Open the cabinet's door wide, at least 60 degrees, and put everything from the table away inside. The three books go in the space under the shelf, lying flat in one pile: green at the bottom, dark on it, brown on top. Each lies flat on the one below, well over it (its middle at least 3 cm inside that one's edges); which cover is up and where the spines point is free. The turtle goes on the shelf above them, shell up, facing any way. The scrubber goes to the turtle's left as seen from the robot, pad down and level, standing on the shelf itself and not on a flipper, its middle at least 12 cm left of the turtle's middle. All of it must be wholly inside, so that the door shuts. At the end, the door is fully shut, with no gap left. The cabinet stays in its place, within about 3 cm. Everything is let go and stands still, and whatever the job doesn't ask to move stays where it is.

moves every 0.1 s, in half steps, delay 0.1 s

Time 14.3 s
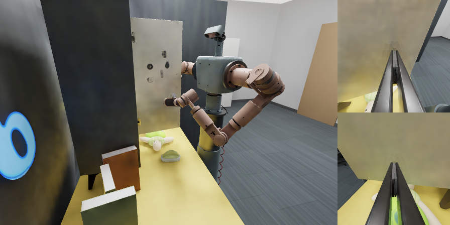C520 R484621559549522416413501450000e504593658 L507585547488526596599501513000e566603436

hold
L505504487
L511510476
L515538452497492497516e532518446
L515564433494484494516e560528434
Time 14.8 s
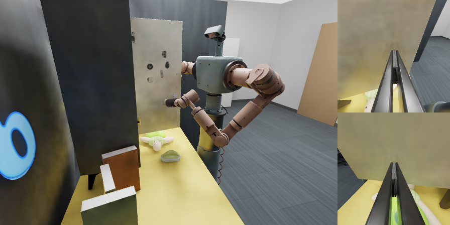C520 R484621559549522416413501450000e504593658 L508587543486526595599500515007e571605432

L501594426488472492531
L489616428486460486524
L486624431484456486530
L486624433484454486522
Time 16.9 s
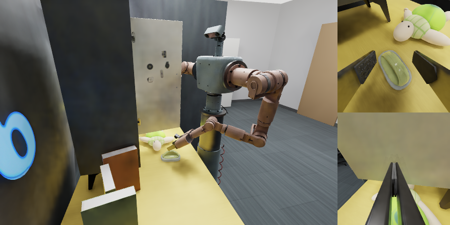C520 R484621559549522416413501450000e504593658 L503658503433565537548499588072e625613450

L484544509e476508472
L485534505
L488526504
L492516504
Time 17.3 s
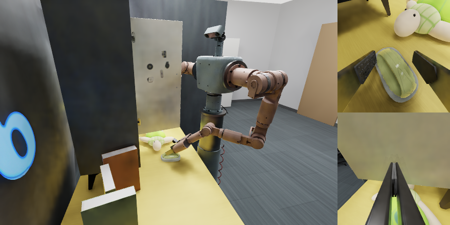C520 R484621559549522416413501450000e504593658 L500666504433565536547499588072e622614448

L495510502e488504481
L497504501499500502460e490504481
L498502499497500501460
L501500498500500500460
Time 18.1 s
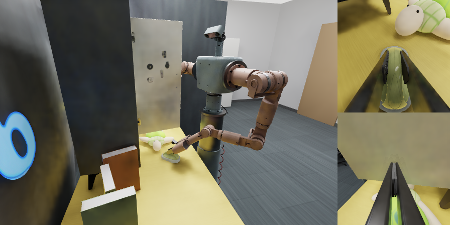C520 R484621559549522416413501450000e504593658 L499667504432565536547500588020e620615446

L500500500500500500481
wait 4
L500492500
L500484500
L497462497500502500490
L493442495500506500490
L472408484500518500490e426508427
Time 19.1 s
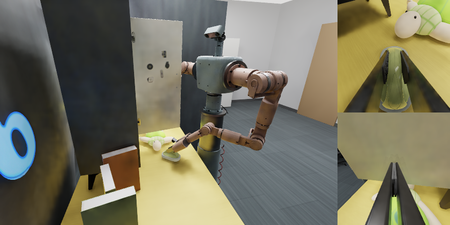C520 R484621559549522416413501450000e504593658 L499660504433565537548500588020e615615442

L456388469500530500490e385504395
L444374461499532504490
L443374463501526503490
L443372469501520503490
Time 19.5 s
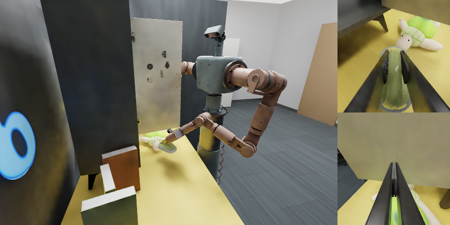C520 R484621559549522416413501450000e504593658 L491637498443565550566499575020e594613428

L444370472499516502490
L447368477499510504490e381452487
L445366481499506504490e387446500
L446368485501500503490
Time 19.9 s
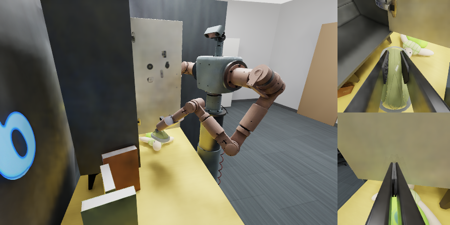C520 R484621559549522416413501450000e504593658 L480612493447566554572500570020e570603421

L441366485501496503490
L437372486499490502490
L433374487499484502490
L424386486499476502490
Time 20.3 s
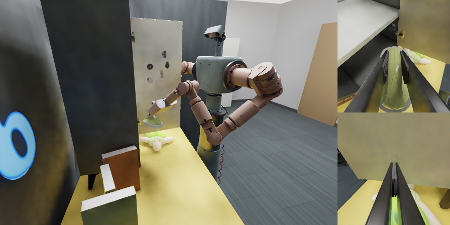C520 R484621559549522416413501450000e504593658 L468586489443565550566500575020e550588422

L414390484499470502490e419396501
L399410479499460504490e430396500
L386426470497454503490
L384456463497448501490
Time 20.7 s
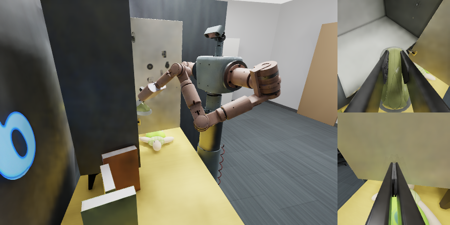C520 R484621559549522416413501450000e504593658 L447569483431566532541499591020e536570425

L383474458497444503490
L394502445497444501490e472432530
L402524435498444499490e477434528
L411534415496446501490
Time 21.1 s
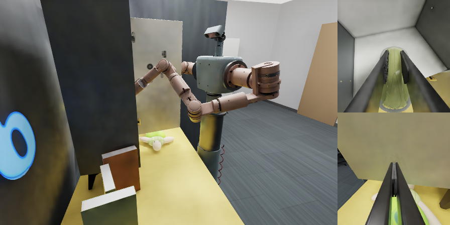C520 R484621559549522416413501450000e504593658 L424569472425566500499499600020e530556433

L424544405496446501490
L437546420497460501490
L443538435497474501490
L460530462497486501490e492452510
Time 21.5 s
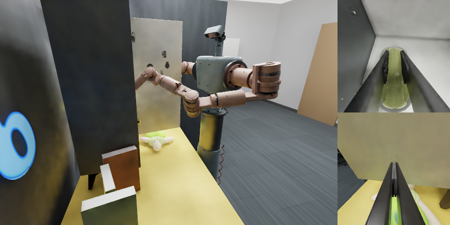C520 R484621559549522416413501450000e504593658 L410579455428565477469499595020e527547438

L475516481
L487510493
L496508499
L500504500
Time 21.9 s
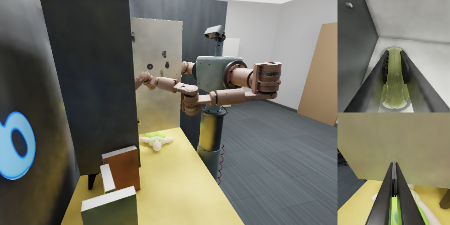C520 R484621559549522416413501450000e504593658 L407582453428564474467501594020e526543439

Le498490493
Le498490493
hold
hold
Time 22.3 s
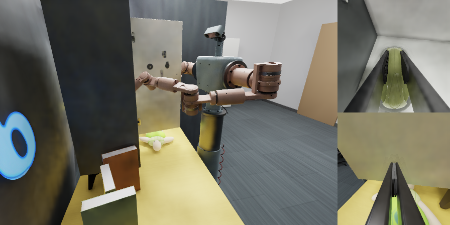C520 R484621559549522416413501450000e504593658 L407583453428565475467501595020e526542439

hold
hold
hold
L499500502500500500526
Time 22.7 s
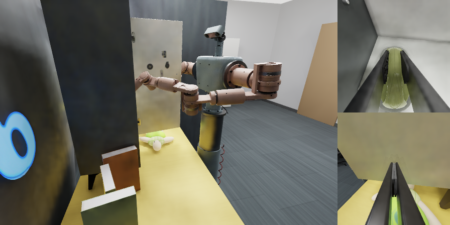C520 R484621559549522416413501450000e504593658 L407582453428565475467501594020e526542439

L501500503500500500526
L502498501500500500514
L503498499
L519476507e497474473
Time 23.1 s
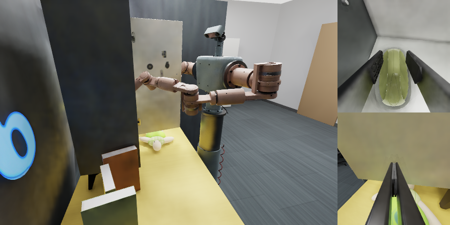C520 R484621559549522416413501450000e504593658 L407582454428565475468501595044e526541437

L534456512e495464460
L549442517497506497500
L564438529498508495500
L582458555496520488510
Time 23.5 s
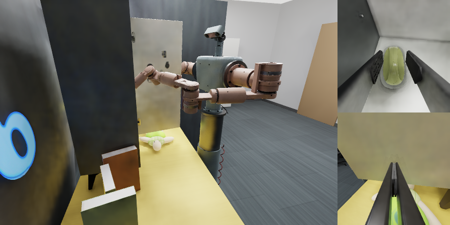C520 R484621559549522416413501450000e504593658 L417572458429566476470503595044e526536431

L595480572493530483510
L597508579492538480509
L594528582491544478506
L591546579492546476508e503500480
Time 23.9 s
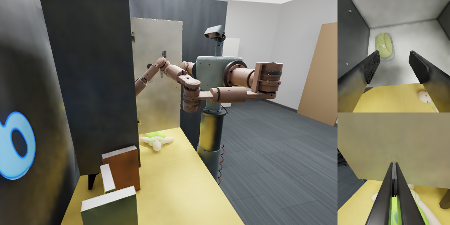C520 R484621559549522416413501450000e504593658 L437572474434575490498511599059e526534426

L589558578494548476506e502504484
L584566575493550478508
L580574573494550481506
L573586570496550482508
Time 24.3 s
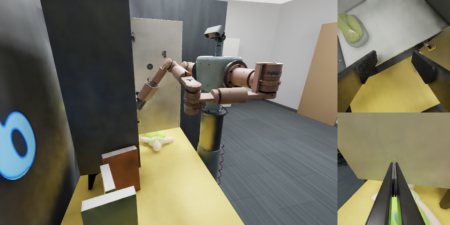C520 R484621559549522416413501450000e504593658 L454585491447584508536514592070e526538423

L566592566498550482506
L559604561501550485508
L552610557501550490506
L545616552503550492500
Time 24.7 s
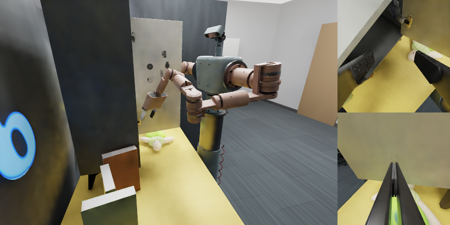C520 R484621559549522416413501450000e504593658 L466605504461589525569510571081e529549422

L541618551504550495500
L538622543504546499500
L536620543505546504500
L535622538506544506500
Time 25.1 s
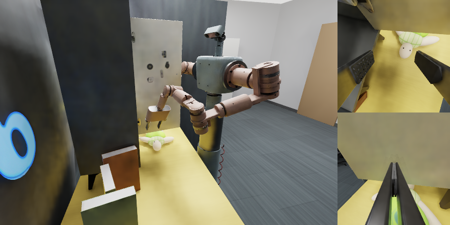C520 R484621559549522416413501450000e504593658 L474629515473588540591510540081e533562422

L536618536507540509500
L530600528506532508500
L526582522506524506500
L518554515504516506500
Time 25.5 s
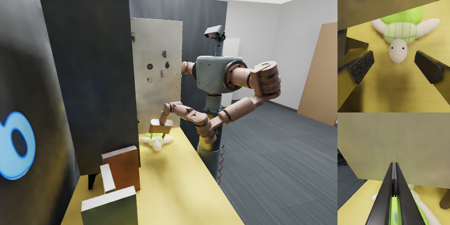C520 R484621559549522416413501450000e504593658 L479649521478584550597516516081e538573422

L512532508501508503500
L507516505
L501504503
hold
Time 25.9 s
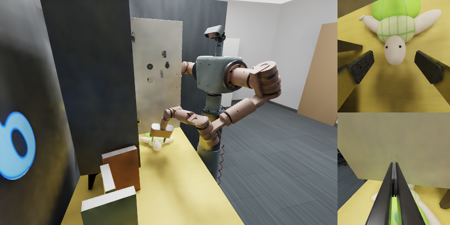C520 R484621559549522416413501450000e504593658 L480654521479583551598517513081e540576423

hold
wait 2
L499510504
L497522509502502501500
L493542521
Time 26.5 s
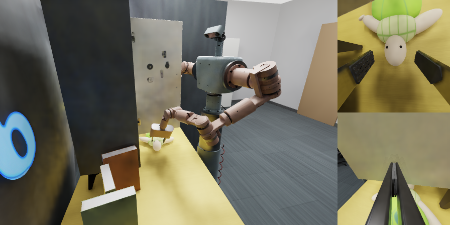C520 R484621559549522416413501450000e504593658 L480656522479583552598518512081e540577426

L490556528500502500500
L492552533
L492544529
L495534526
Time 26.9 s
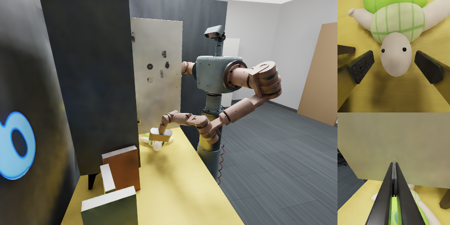C520 R484621559549522416413501450000e504593658 L477666528479583552598518511081e541579434

L497526520
L497516514
L499510510
L501504504500500500460
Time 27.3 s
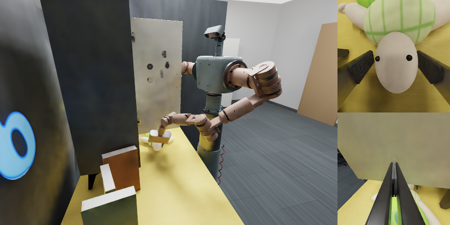C520 R484621559549522416413501450000e504593658 L476670530479583552598518511081e542580440

L501500503500500500460
L500500500500500500460
L500500500500500500460
L500500500500500500460
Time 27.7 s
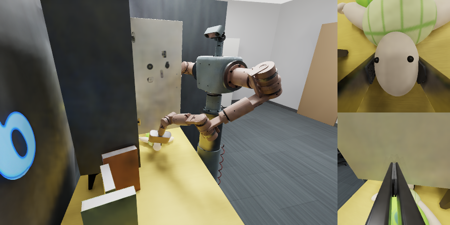C520 R484621559549522416413501450000e504593658 L476670530479583552598518511051e542580441

L500500500500500500460
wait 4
L500492500
L500486500
L509480463500504500490
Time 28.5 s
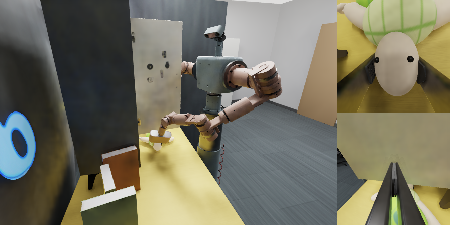C520 R484621559549522416413501450000e504593658 L478670531480583552598517511051e542580437

L520476426500508500490
L529480396500510500490
L532486375500510500490
L536488369500508500490
